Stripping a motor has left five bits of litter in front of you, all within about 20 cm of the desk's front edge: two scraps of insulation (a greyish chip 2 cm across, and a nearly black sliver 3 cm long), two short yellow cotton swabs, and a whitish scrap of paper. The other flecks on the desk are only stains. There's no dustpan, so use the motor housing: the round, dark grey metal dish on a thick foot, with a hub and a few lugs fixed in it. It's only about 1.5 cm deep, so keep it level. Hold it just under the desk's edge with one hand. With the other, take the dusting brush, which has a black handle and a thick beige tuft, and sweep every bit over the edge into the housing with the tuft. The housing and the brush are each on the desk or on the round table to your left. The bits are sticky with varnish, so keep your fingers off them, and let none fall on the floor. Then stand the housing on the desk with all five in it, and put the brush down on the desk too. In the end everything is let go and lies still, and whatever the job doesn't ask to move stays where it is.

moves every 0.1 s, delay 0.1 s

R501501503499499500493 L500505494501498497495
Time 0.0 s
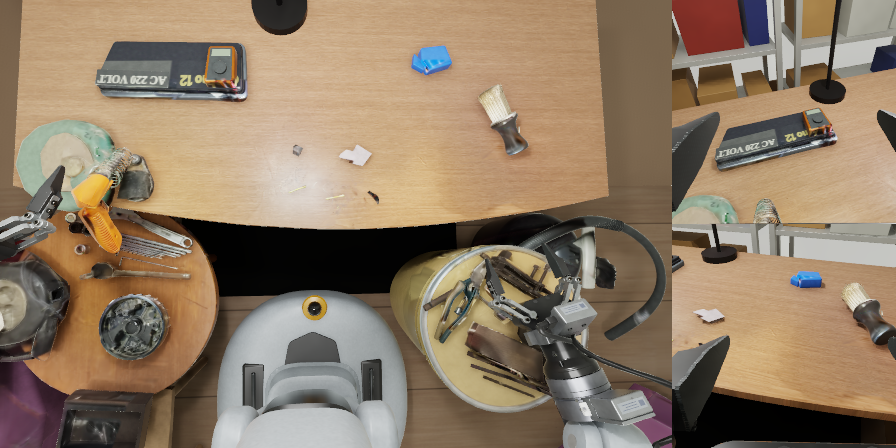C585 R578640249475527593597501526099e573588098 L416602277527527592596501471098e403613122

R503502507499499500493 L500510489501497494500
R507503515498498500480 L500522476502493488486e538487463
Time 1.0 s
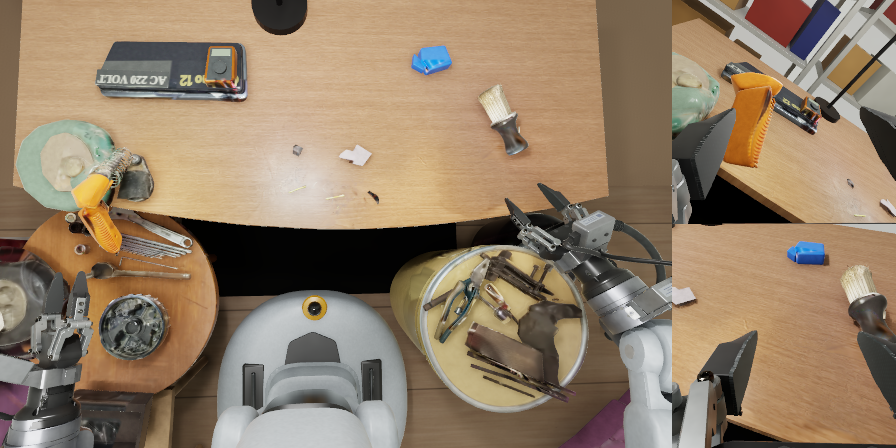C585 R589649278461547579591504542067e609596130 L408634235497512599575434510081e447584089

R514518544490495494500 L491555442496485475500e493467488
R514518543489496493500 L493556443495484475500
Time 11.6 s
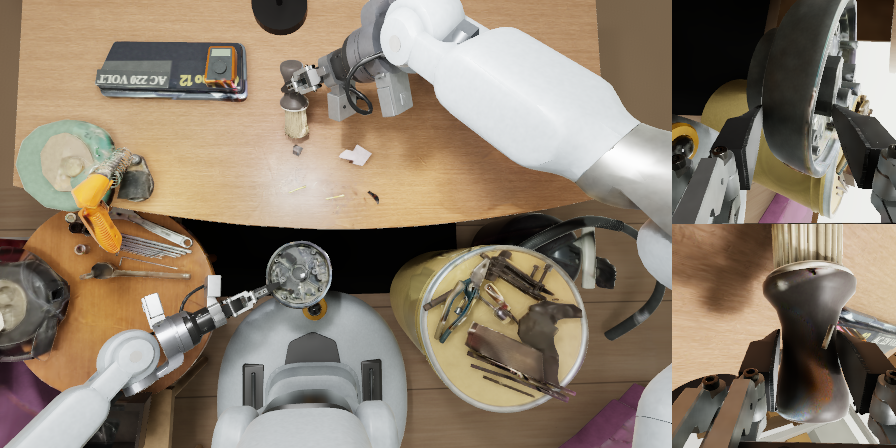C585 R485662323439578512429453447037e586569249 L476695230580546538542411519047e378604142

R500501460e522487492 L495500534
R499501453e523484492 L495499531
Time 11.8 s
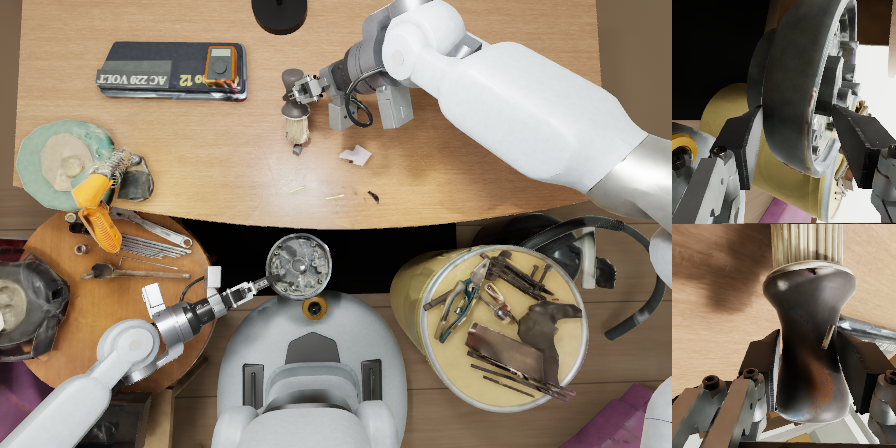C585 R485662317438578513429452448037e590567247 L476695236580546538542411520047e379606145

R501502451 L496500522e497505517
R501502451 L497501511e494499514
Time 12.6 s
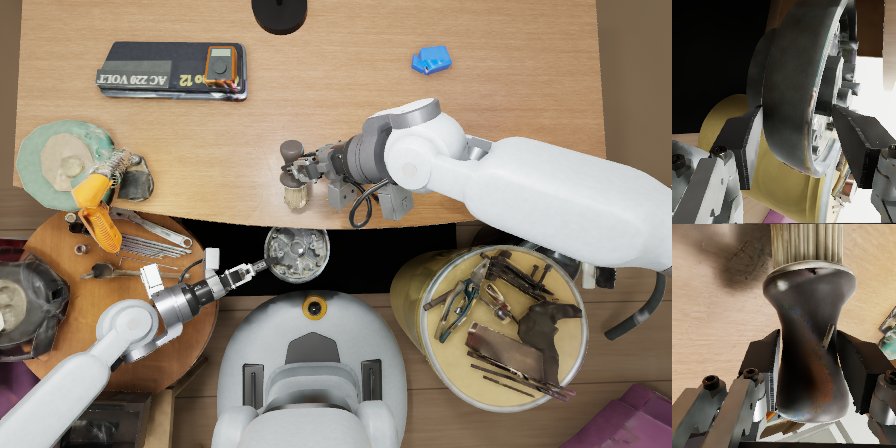C585 R485663284439578513429453447037e605565237 L475696242580546539542411519047e377607151

R501501470
R501501474
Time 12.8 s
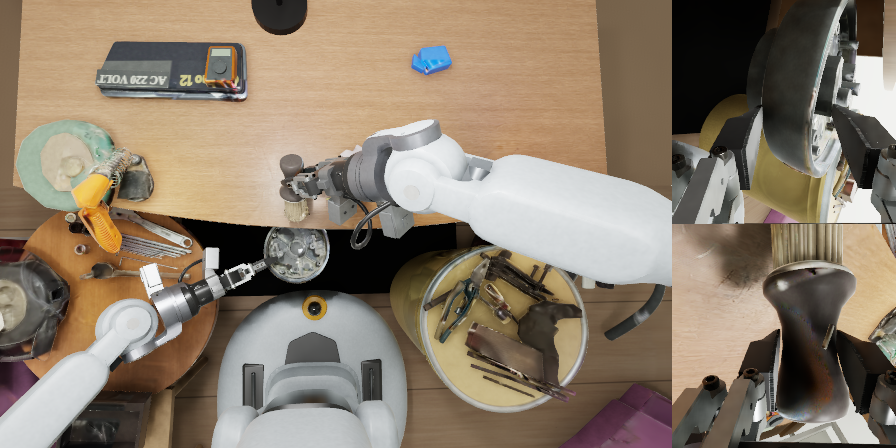C585 R485663278439578512430453447037e606564236 L475695242580546539542411519047e376606151

R501501476
R501501477 Le495496507
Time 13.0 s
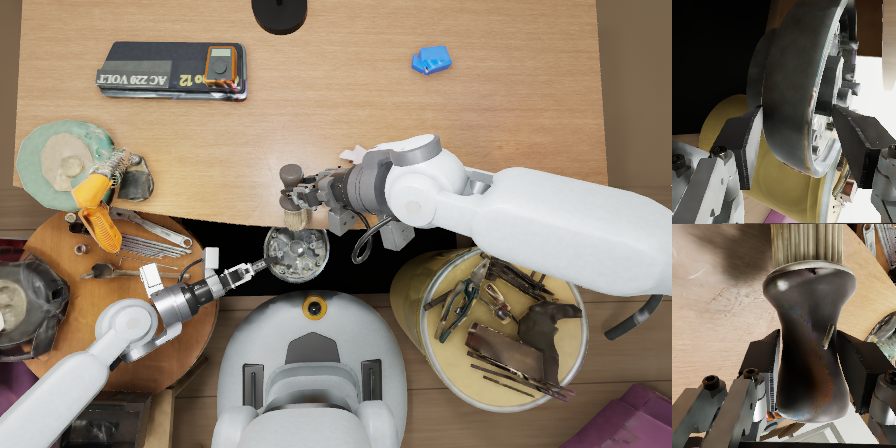C585 R485662274438578512430453447037e608565235 L475695242580546539542411519047e376606152

R501501477 Le494496508
R501487481
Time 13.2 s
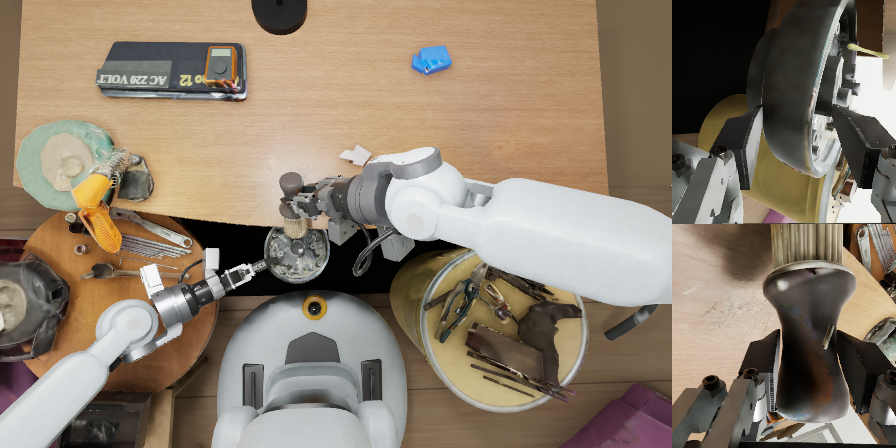C585 R485662271438578512430453447037e609565233 L475695242580546539542411519047e375606153

R501472485
R507471507e511491491 L504500500
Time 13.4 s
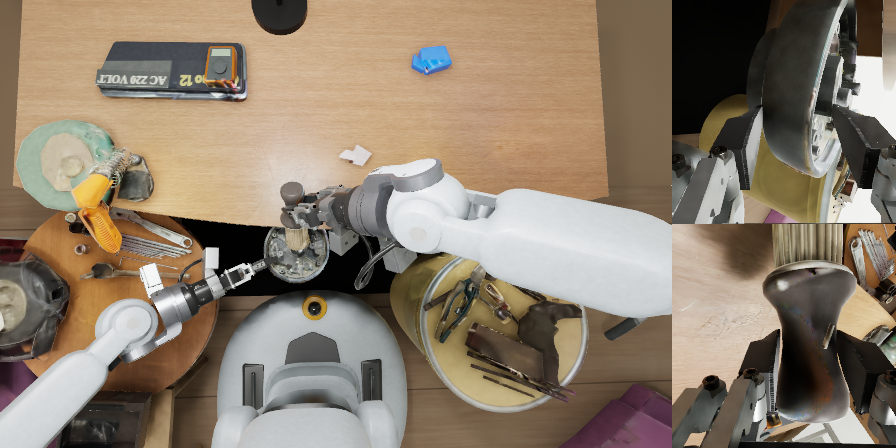C585 R486659267439579511429453448037e611563232 L475695242580546539542411519047e375605153

R513478525e510493492 L508500500
R524490547 L517500501
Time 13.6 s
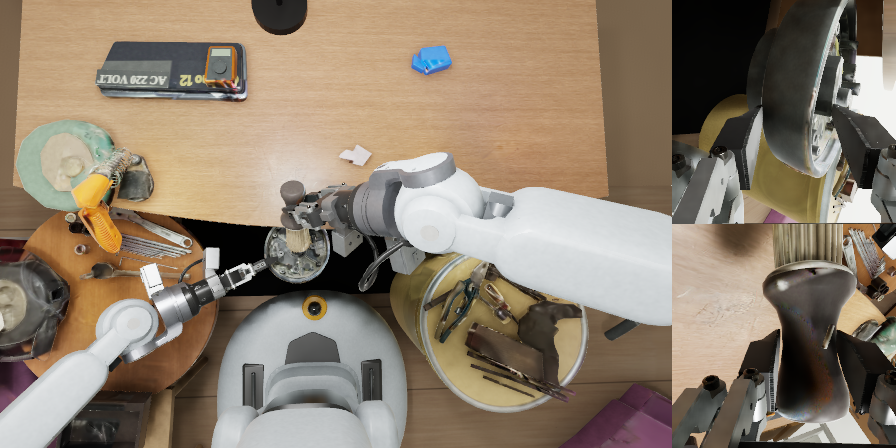C585 R488655270439578510430452447037e612561231 L476695242580546539542411519047e376606153

R529496559 L523500501
R533500567 L528499501
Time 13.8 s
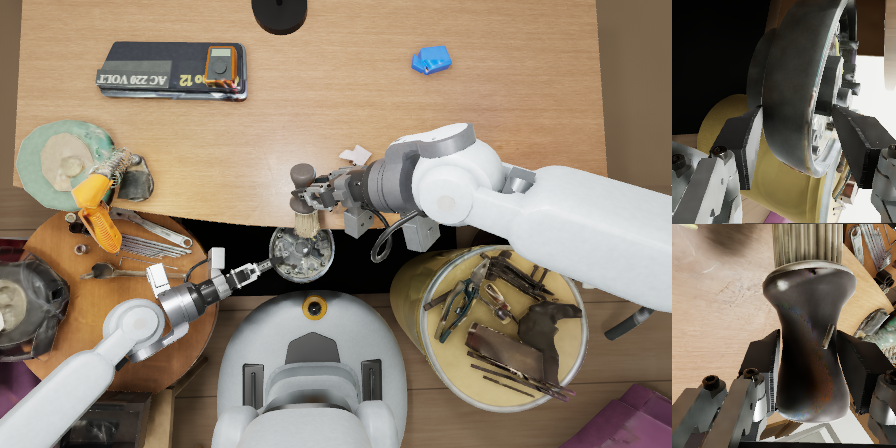C585 R494654280438578510431452446037e613560230 L481696242580546539542411519047e378608153

R533501567 L528499501
R522511545 L528499501
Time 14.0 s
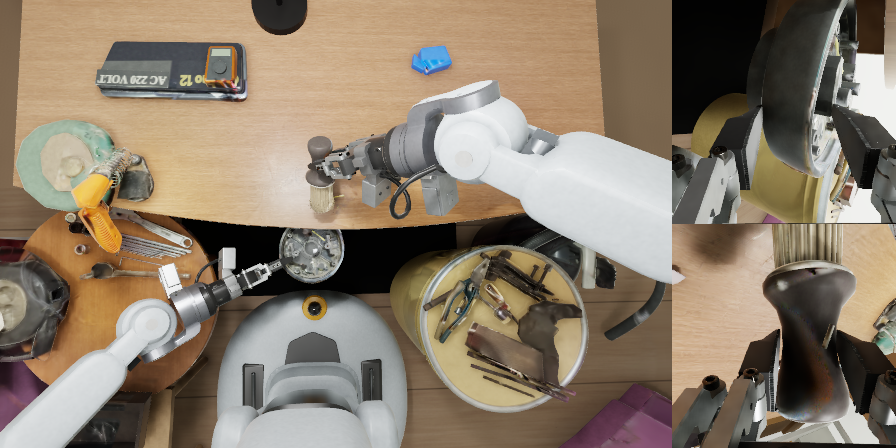C585 R501655292438578510431452446037e612560231 L486696242580546539542411519047e380611153

R514521523 L526499500
R504522502e493499507 L519499500
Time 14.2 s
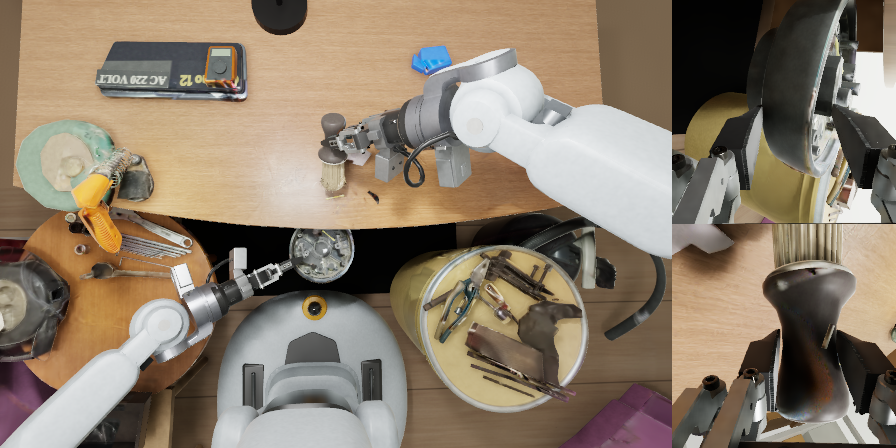C585 R504658298439578511430453447037e611560233 L491696242580546539542411519047e382613153

R502518497e494496506 L512499500
R500508498 L505500501
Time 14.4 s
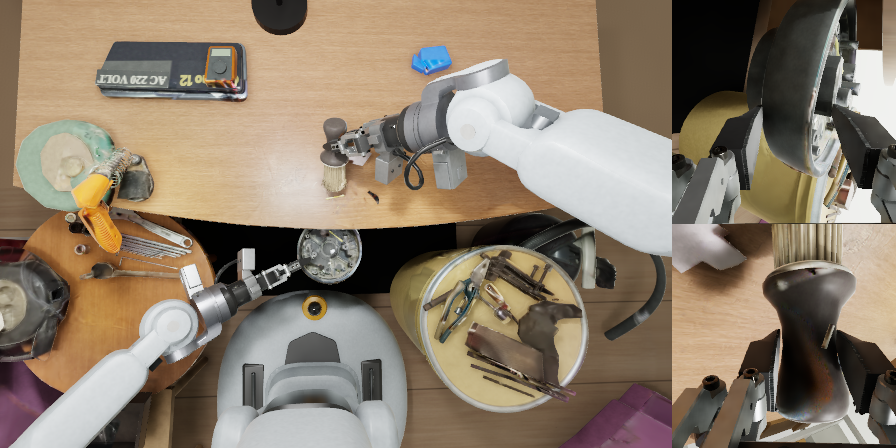C585 R504662297438578511430452447037e609560234 L494695242580546539542411519047e384614153

R501503500 L503500500
hold
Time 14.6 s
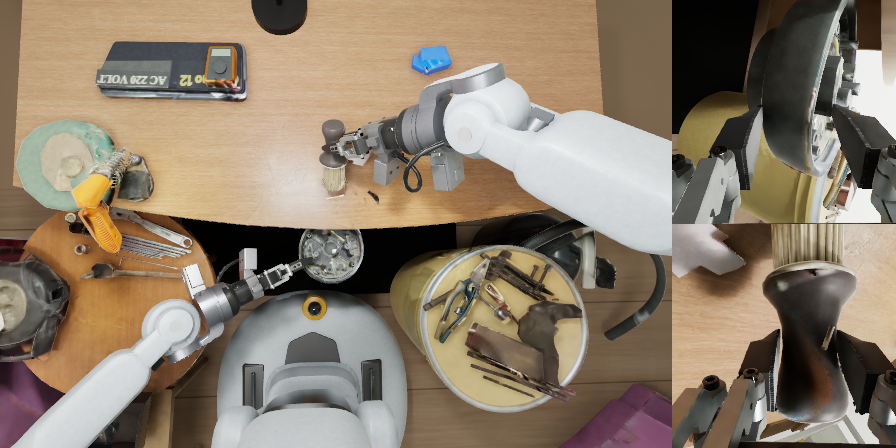C585 R504663297438578511430452447037e609560234 L494695242580546539542411519047e384615153

hold
hold
hold
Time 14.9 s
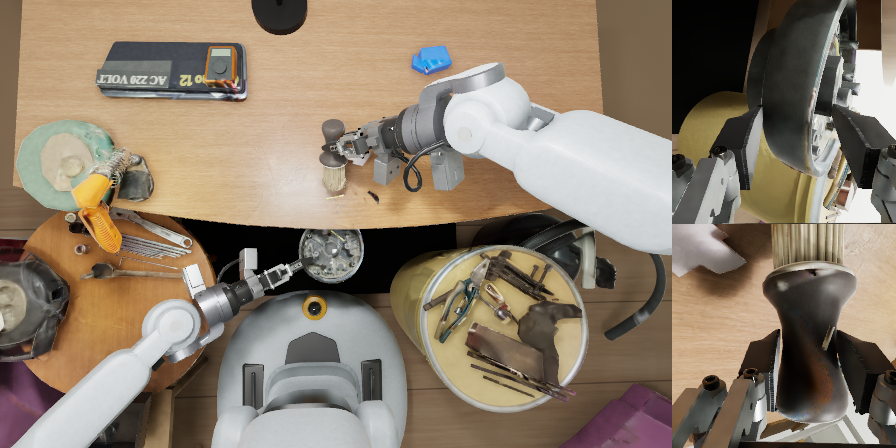C585 R504663297438578511430452447037e609560234 L494695242580546539542411519047e384615153

hold
hold
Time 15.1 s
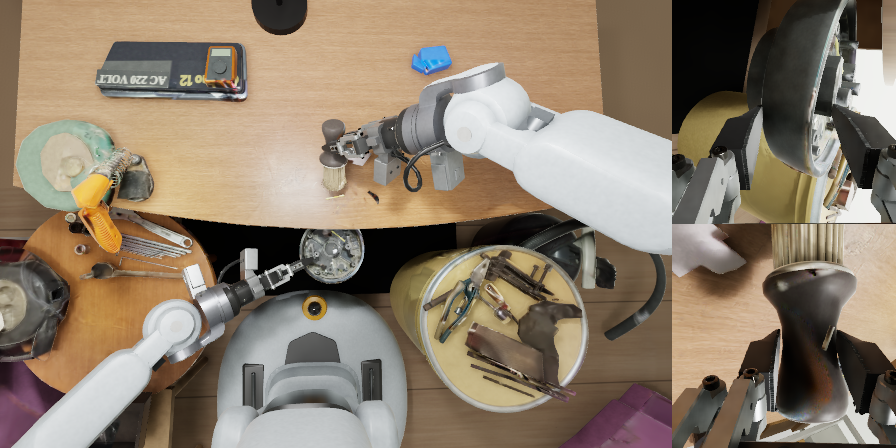C585 R504663297438578511430452447037e609560234 L495695242580546539542411519047e384615153

hold
R501500493
R501500487
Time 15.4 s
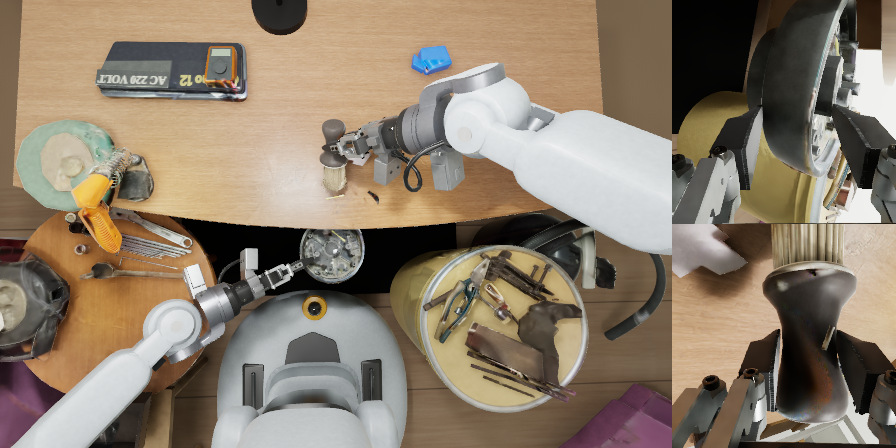C585 R504663297439578512430453447037e610560234 L495695242580546539542411519047e384615153

R500500472
R499499461
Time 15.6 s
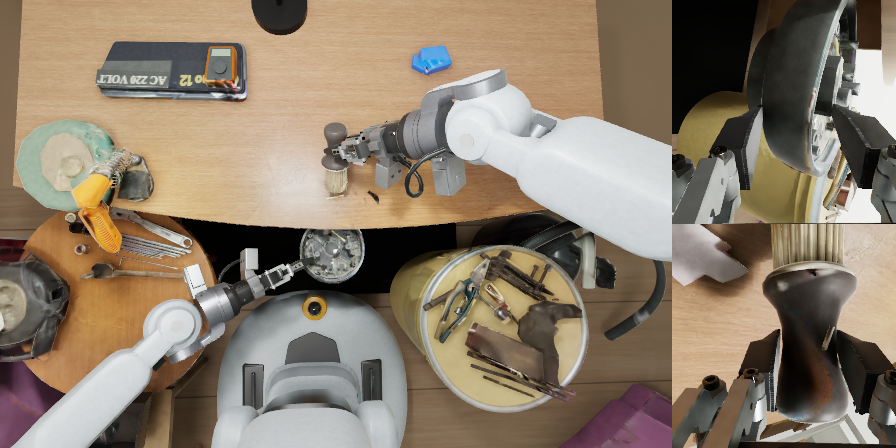C585 R505663294439578513429454447037e612559232 L495695242580546539542411519047e384615153

R498500456
R497500458
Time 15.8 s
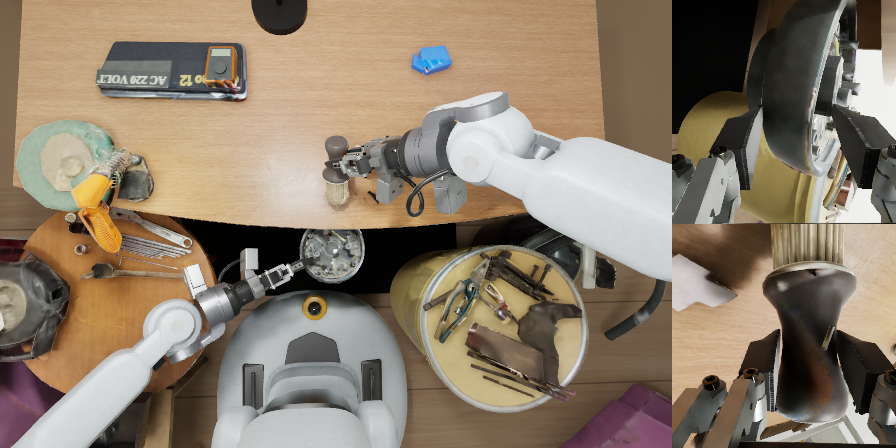C585 R505663286439578513429453447037e615559228 L495695242580546539542411519047e384615153

R497499466
R498499472
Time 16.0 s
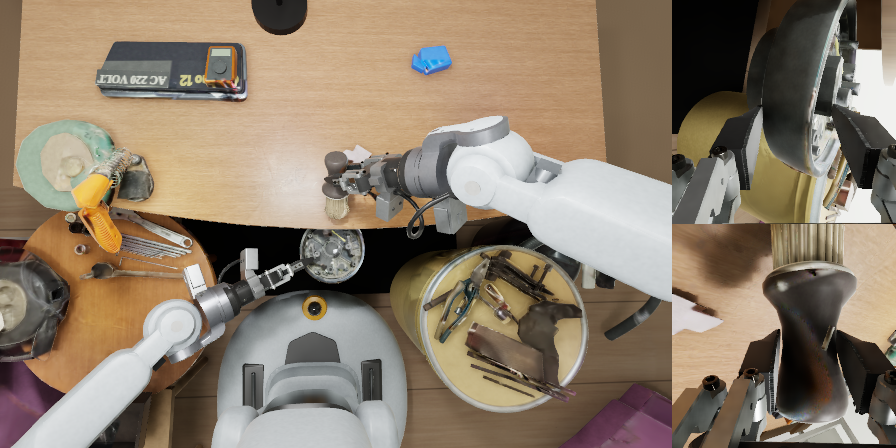C585 R505663279439578512429453447037e617559226 L495695242580546539542411519047e384615153

R498499477
R499500478
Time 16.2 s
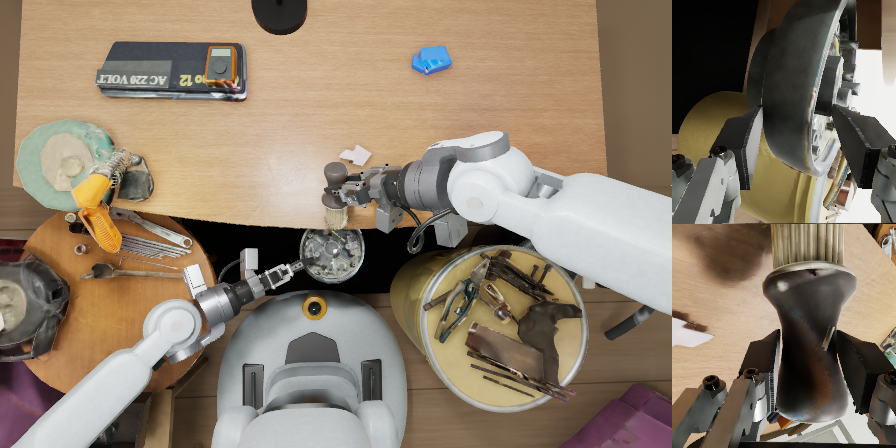C585 R505663276439578512429453447037e618559224 L495695242580546539542411519047e384615153

R499500478
R499499478
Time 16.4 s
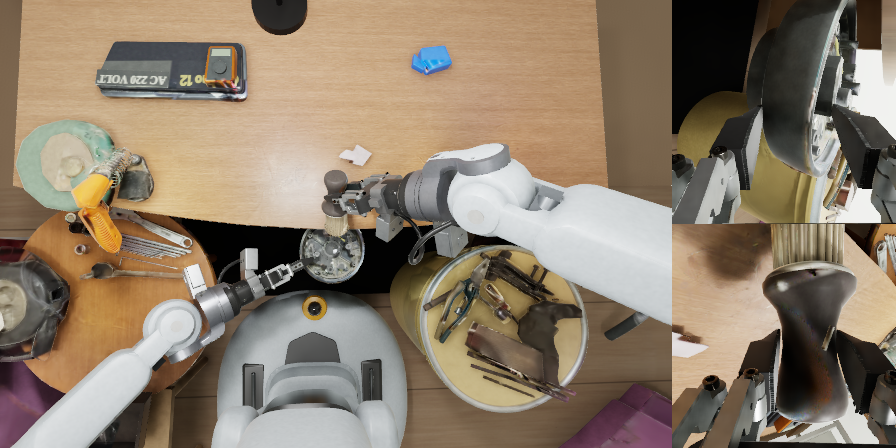C585 R505663271439578512429453447037e620559222 L495695242580546539542411519047e384615153

R498485481
R498470485
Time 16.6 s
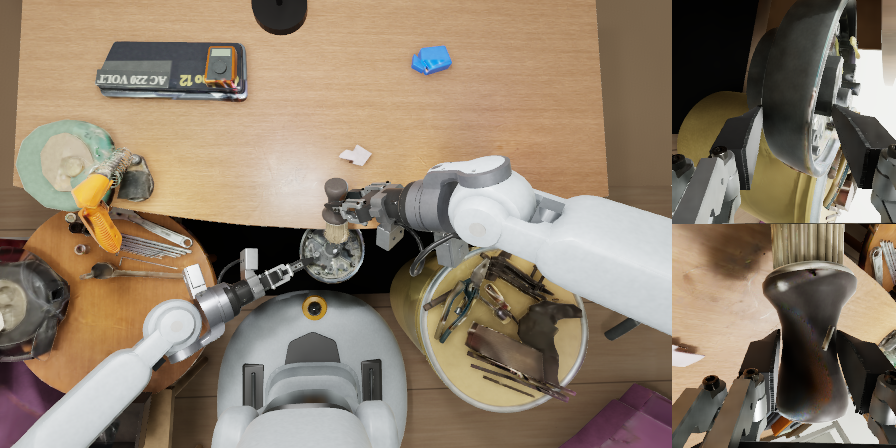C585 R506662267440579511429453448037e621558220 L495695242580546539542411519047e384615153

R503469509 L504500501
R510476527 L507500501500501500490
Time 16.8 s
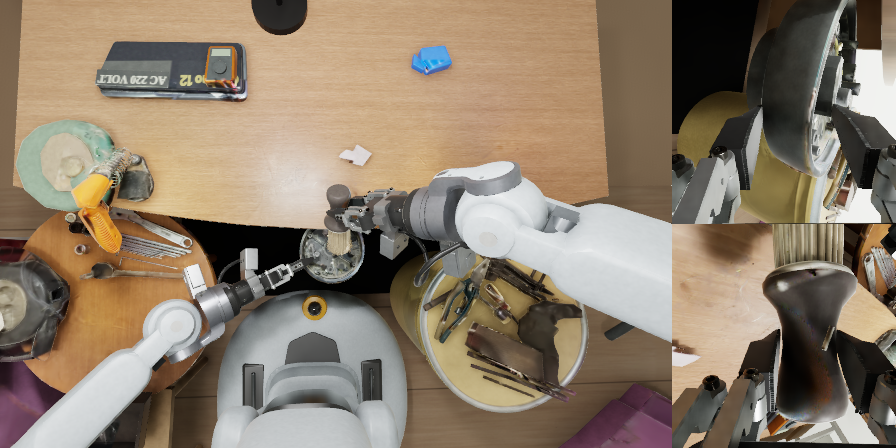C585 R506656267439579510430452447037e622556218 L495696242580547539542411519047e384615153

R523488549 L517499502500502499490
R529495562 L523500502500503499490
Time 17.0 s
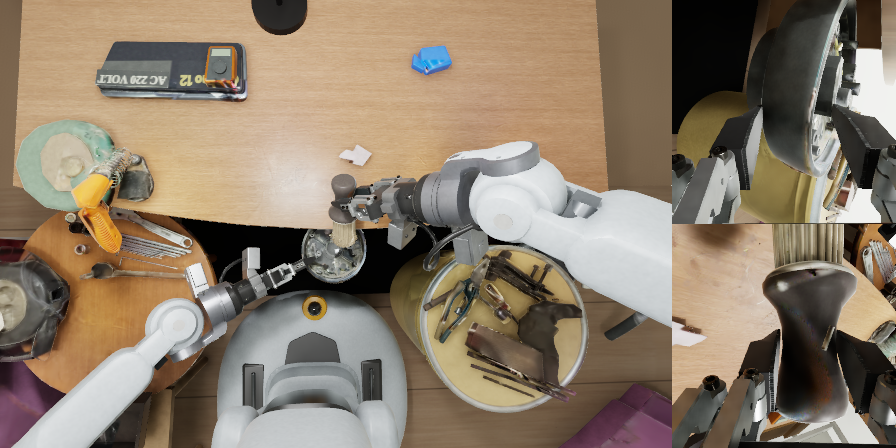C585 R511654275439578509430452447037e622554219 L497695242580546538542411519047e385617154

R532499570 L528501502500504500490
R532499570 L528502503500504500490
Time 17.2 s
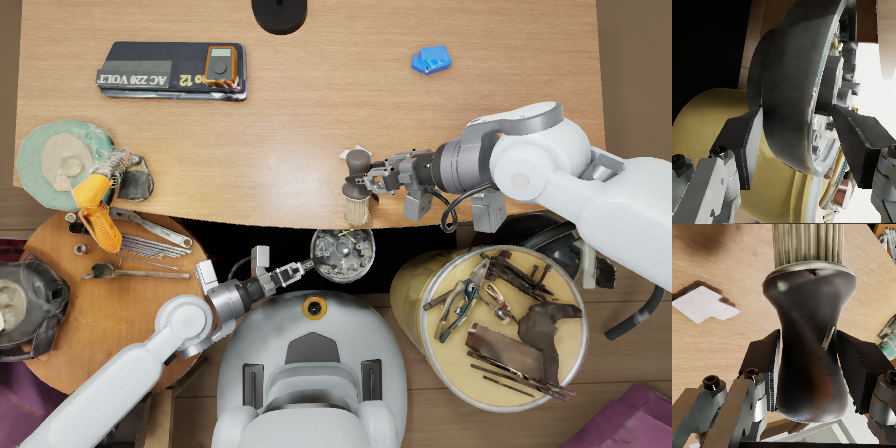C585 R517655287439578509430452447037e621554221 L503695242581546536543411517047e388619156

R523509549 L527500504500503500490
R514519527 L525501503500503500490
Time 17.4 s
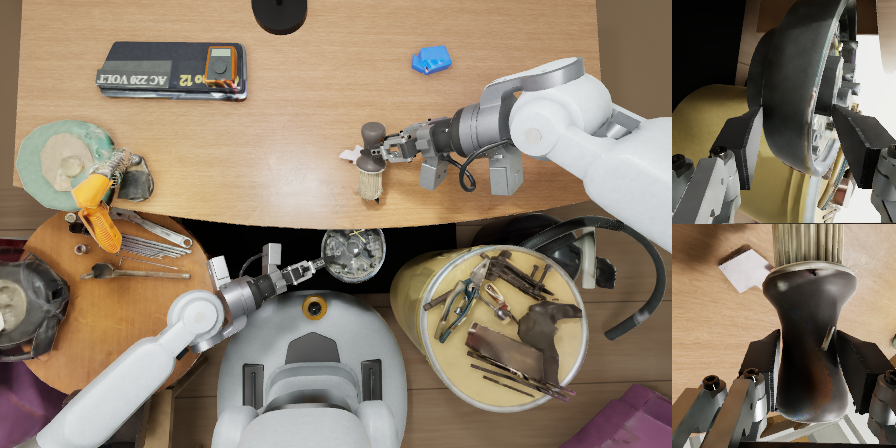C585 R524656299439579511429453447037e618554225 L509695243582546534543411516047e391622158

R503521504e492500510 L519501501
R500517498e494498507 L512502501
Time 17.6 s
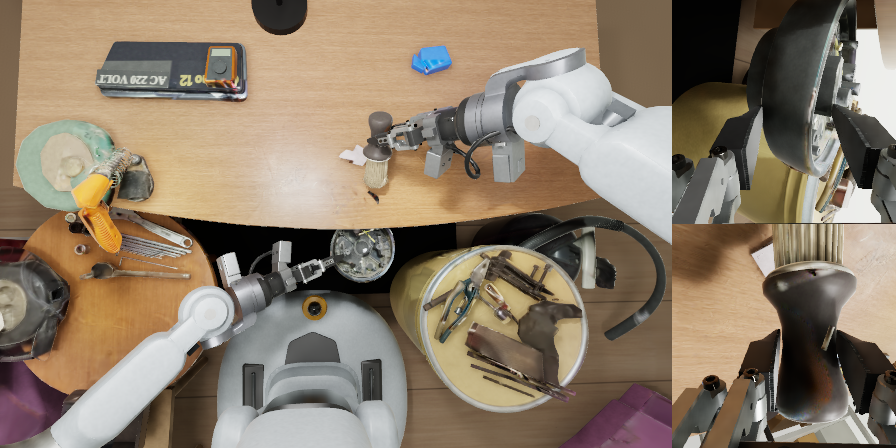C585 R525661300439579511429453447037e617555227 L513695244583545532543411515047e393624159

R498507498 L505503500
L502502500
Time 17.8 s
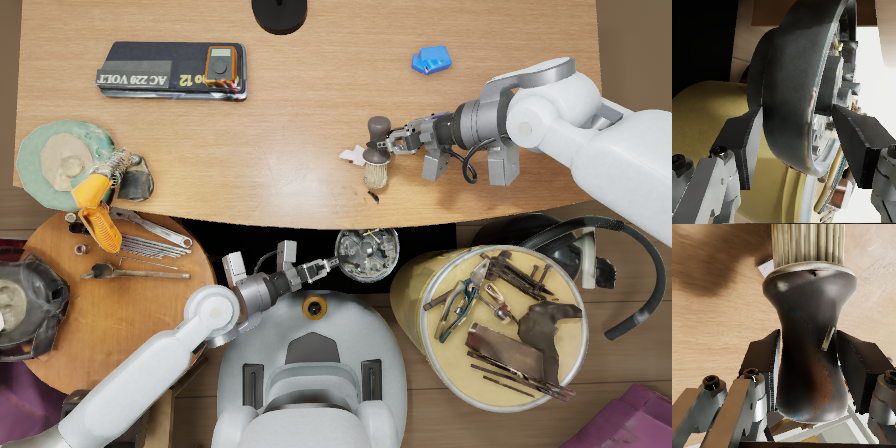C585 R525663299439578511430453447037e616555228 L514695243583546532543411515047e394624159

hold
hold
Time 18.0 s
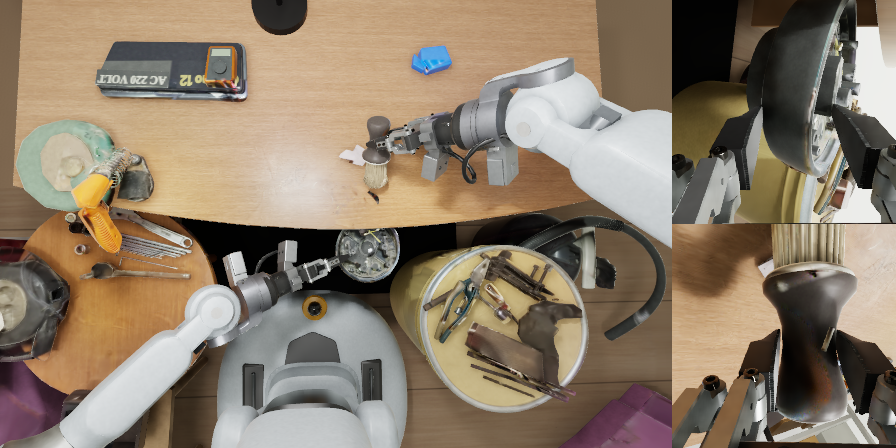C585 R525663299439578511430452447037e616555228 L514695243583546532543411516047e395625159

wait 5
R500499493
R500499486
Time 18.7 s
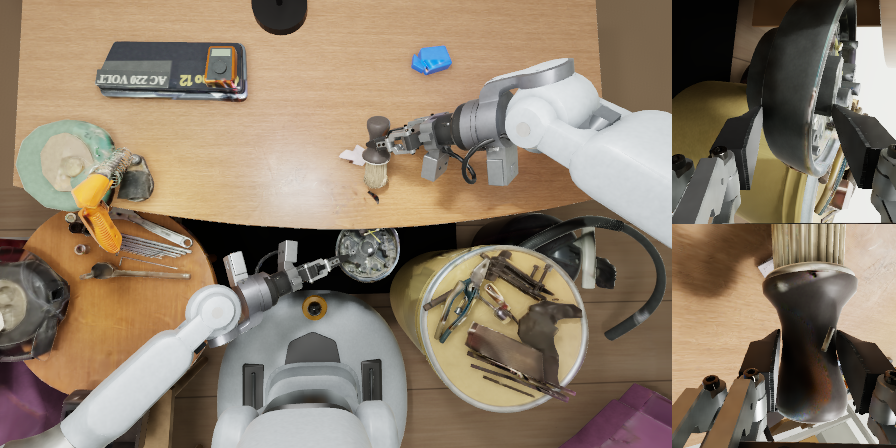C585 R525663299439578511430453447037e616555227 L515695243583546532543411516047e395625159

R501500471
R501500461
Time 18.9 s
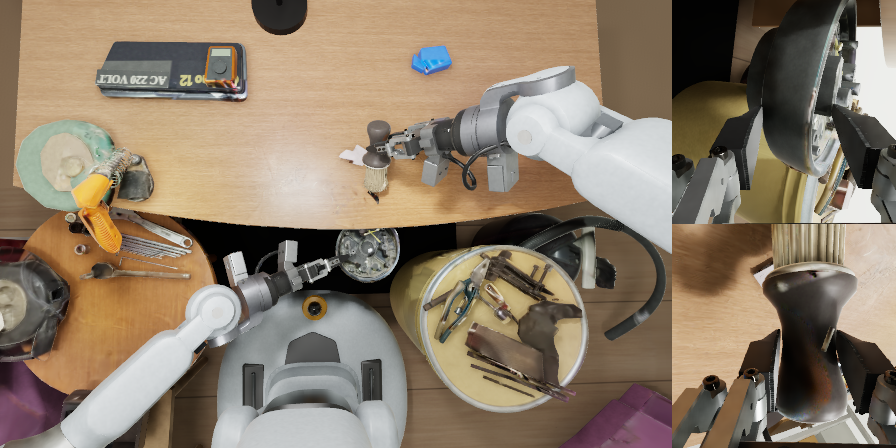C585 R525663295439578512429453447037e619554224 L515695243583546532543411516047e395625159

R501500457 Le496498505
R499499459 Le496498506
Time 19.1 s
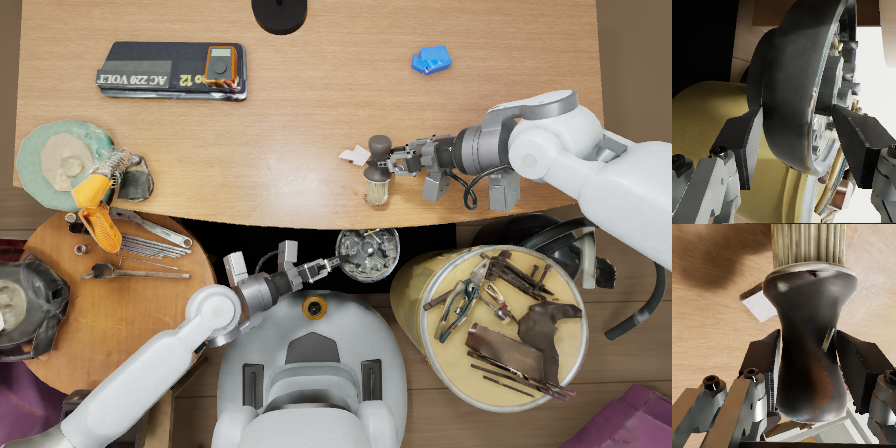C585 R525663287439578512429453447037e622554219 L515695243583545532543411516047e394624160

R499500467
R499500473
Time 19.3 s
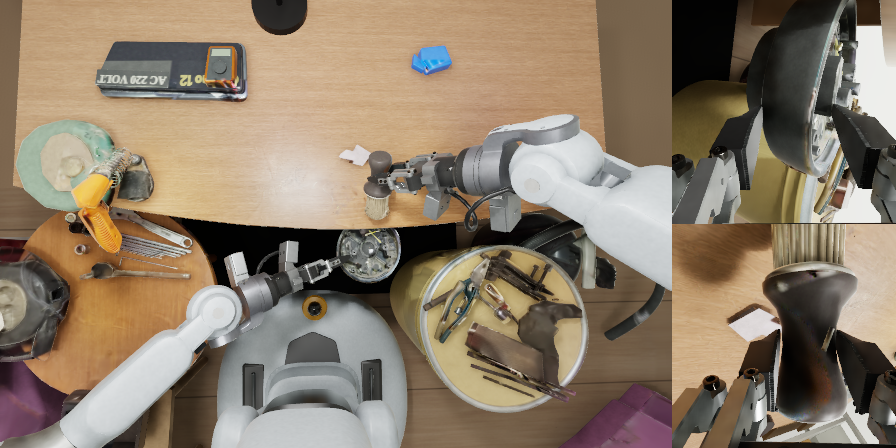C585 R525663280439578512430453447037e624554216 L515695243583546532543411515047e394624160

R500500477
R500500478
